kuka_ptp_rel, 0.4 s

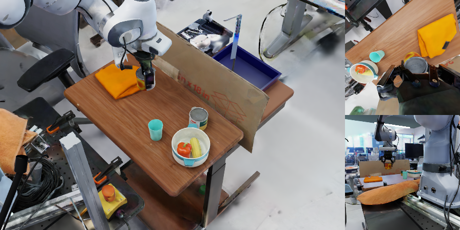R joints 19 28 -17 -115 12 142 23, 603 31 121, 0 0 -100, 46 89 0, 65. Camera 17 -771 1175, 41 46 -78, 75 -66 0

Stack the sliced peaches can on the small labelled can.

PTP_REL {A1 -2.40, A2 1.28, A3 -0.31, A4 2.08, A5 0.52, A6 -0.93, A7 -2.77}
GRIP(65.3)
